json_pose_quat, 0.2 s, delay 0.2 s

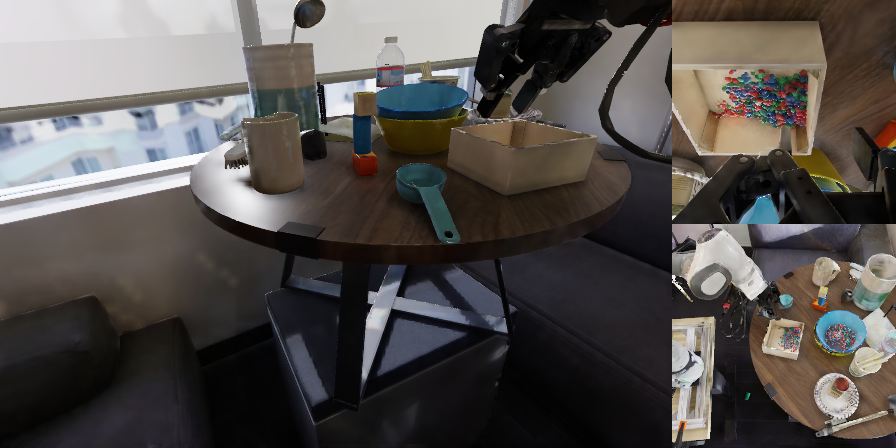R 436 75 107, 48 -17 -86, 33 94 0, 50. Camera 209 485 181, 73 -49 -47, -58 -81 -6
{"arm": {"position": [0.436, 0.075, 0.107], "rotation": [0.258, 0.161, 0.952, -0.043], "gripper": 0.050}}

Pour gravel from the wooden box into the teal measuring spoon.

{"arm": {"position": [0.461, 0.067, 0.065], "rotation": [0.257, 0.160, 0.952, -0.043]}}
